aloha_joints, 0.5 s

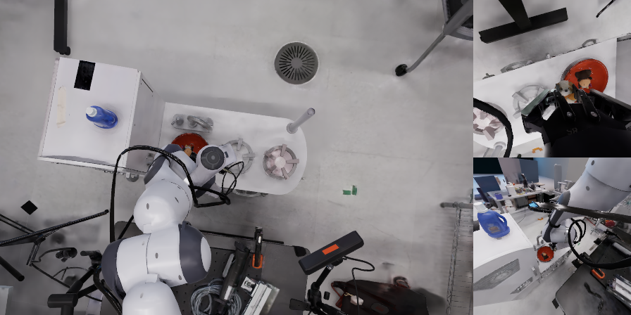R joints 21 78 -9 -89 55 162 -21, 559 102 62, 0 13 -99, 22 97 12, 33. Camera 470 -28 1474, 9 2 -100, 18 -98 0
[0.370, 1.353, -0.150, -1.556, 0.959, 2.827, -0.363, 0.38]

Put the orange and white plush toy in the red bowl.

[0.358, 1.507, -0.071, -1.285, 0.970, 2.850, -0.364, 0.01]
